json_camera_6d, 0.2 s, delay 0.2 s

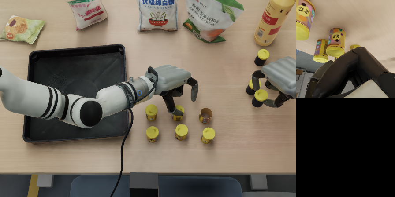R 283 -8 834, -38 50 78, -48 -83 30, 29, tips -19 95 120, -35 120 144, -32 75 86, -48 77 74, -62 75 62. L 99 18 863, 53 70 47, 64 -70 32, 44, tips 4 90 125, 20 129 145, 21 76 82, 37 80 72, 54 79 61. Camera 867, -3 -39 -92
{"right": {"position": [0.283, -0.008, 0.834], "rotation": [-0.793, 0.259, -0.551, -0.478, -0.826, 0.300], "gripper": 0.029, "thumb": [-0.019, 0.095, 0.120], "index": [-0.035, 0.120, 0.144], "middle": [-0.032, 0.075, 0.086], "ring": [-0.048, 0.077, 0.074], "little": [-0.062, 0.075, 0.062]}, "left": {"position": [0.099, 0.018, 0.863], "rotation": [-0.554, -0.132, 0.822, 0.639, -0.700, 0.318], "gripper": 0.044, "thumb": [0.004, 0.090, 0.125], "index": [0.020, 0.129, 0.145], "middle": [0.021, 0.076, 0.082], "ring": [0.037, 0.080, 0.072], "little": [0.054, 0.079, 0.061]}}

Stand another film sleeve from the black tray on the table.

{"right": {"position": [0.246, -0.004, 0.826], "rotation": [-0.714, 0.369, -0.594, -0.610, -0.745, 0.271], "gripper": 0.022, "thumb": [-0.019, 0.095, 0.120], "index": [-0.035, 0.120, 0.144], "middle": [-0.032, 0.075, 0.086], "ring": [-0.048, 0.077, 0.074], "little": [-0.062, 0.075, 0.062]}, "left": {"position": [0.038, 0.003, 0.866], "rotation": [-0.722, -0.253, 0.644, 0.591, -0.710, 0.383], "gripper": 0.050, "thumb": [0.003, 0.090, 0.125], "index": [0.020, 0.128, 0.145], "middle": [0.021, 0.076, 0.082], "ring": [0.037, 0.080, 0.072], "little": [0.054, 0.079, 0.061]}}
